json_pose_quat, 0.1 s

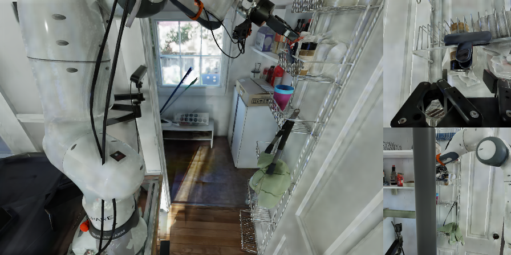R 578 334 549, 70 -50 -50, 57 82 -1, 62. Camera 192 -282 592, 6 84 -53, 100 -6 0
{"arm": {"position": [0.578, 0.334, 0.549], "rotation": [0.474, 0.259, 0.827, -0.154], "gripper": 0.062}}

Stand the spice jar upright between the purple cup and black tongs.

{"arm": {"position": [0.589, 0.323, 0.543], "rotation": [0.457, 0.260, 0.840, -0.138]}}
